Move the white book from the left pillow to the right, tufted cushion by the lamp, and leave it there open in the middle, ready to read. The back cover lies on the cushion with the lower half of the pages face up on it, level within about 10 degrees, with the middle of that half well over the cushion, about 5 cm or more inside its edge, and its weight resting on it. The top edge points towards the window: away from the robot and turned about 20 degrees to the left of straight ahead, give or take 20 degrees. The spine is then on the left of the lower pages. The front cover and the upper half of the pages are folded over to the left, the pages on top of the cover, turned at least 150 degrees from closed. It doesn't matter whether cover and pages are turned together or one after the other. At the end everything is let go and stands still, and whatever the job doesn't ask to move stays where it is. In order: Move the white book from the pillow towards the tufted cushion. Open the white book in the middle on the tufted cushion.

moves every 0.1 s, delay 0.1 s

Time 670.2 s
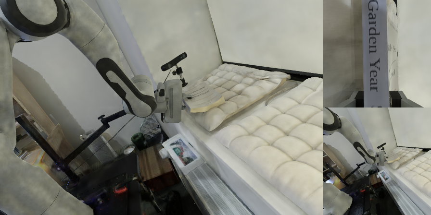C525 R503589429592538514537407505024e432467367

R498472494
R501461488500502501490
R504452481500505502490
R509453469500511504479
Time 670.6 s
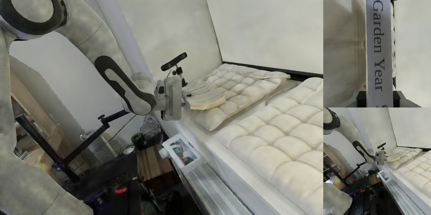C525 R504583429592537514536407505020e431465365

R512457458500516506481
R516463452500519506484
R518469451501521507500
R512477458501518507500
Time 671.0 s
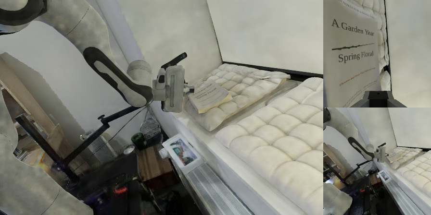C525 R511573418592540498540408498000e428459359

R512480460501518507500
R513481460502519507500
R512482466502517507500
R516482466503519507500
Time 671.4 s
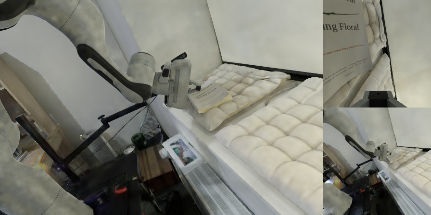C525 R517569407587545481544411490000e427457355

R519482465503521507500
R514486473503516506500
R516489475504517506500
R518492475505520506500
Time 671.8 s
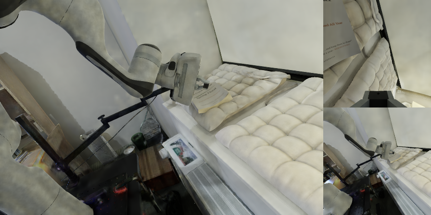C525 R523566398580550467546413480000e428457353

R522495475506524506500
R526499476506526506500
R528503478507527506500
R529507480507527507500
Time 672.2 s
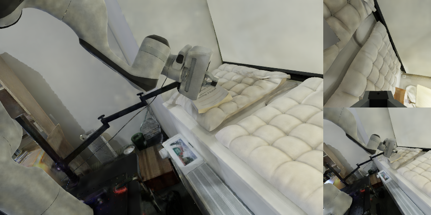C525 R530564391567556452544417465000e432458352

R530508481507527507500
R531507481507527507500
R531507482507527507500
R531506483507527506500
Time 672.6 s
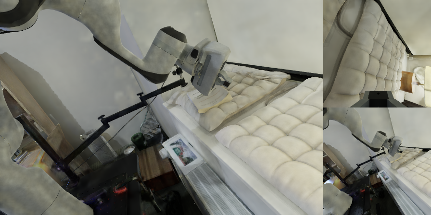C525 R538566383549564441538423448000e438464352

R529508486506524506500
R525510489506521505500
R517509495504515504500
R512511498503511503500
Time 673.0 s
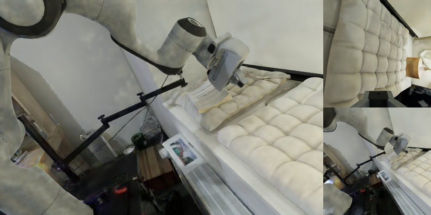C525 R546568378532569435529428437000e445471352

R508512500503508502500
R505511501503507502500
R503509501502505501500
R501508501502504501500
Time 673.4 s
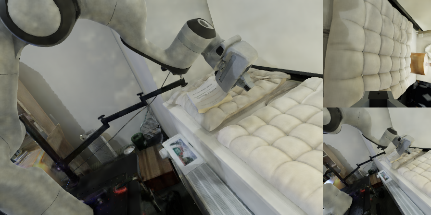C525 R548572377527571435527430434000e448476352

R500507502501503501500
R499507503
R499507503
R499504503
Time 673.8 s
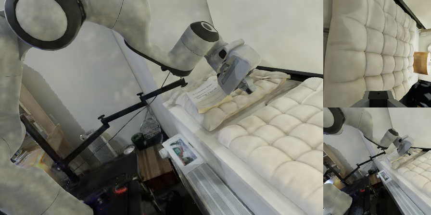C525 R549575377526571435527430434000e449478352

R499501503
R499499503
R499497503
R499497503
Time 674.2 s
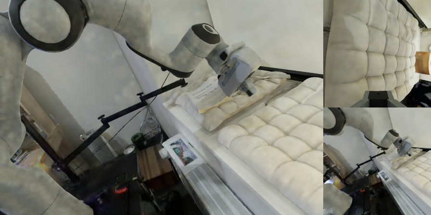C525 R549576377525572435527431433000e450478353

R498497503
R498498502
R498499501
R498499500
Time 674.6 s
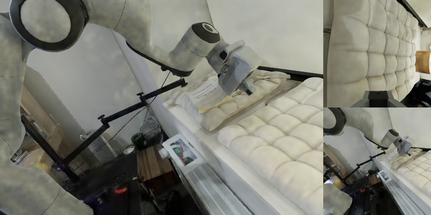C525 R549576378525572435526431433000e450478353

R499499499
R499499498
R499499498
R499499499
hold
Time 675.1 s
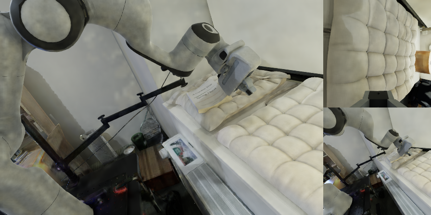C525 R549576377525572435526430433000e450478354

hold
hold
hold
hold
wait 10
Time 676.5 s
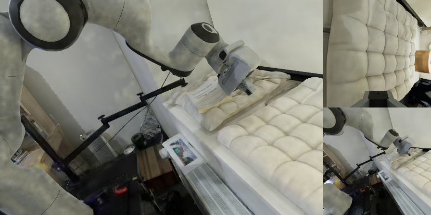C525 R548576377525572435526430433000e449478353

hold
R497493509504493504535
R495487518507487507535
R493482526510481511540
R492480528511478513540
R491484528511476515537
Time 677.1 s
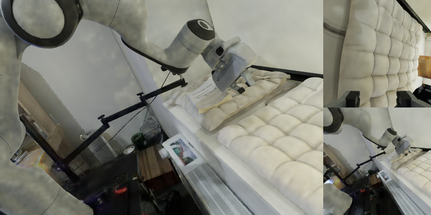C525 R546572384527577443539437433058e448475352

R491490528511476515521
R491497529511475515500
R491502530512475515500
R491505531512475515500
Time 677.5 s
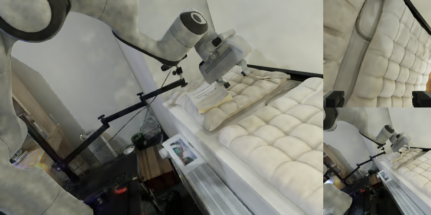C525 R543569394527586457561450438078e446471349

R491506531512475515500
R492506532512475514500
R493506532512475514500
R493508533512475514500
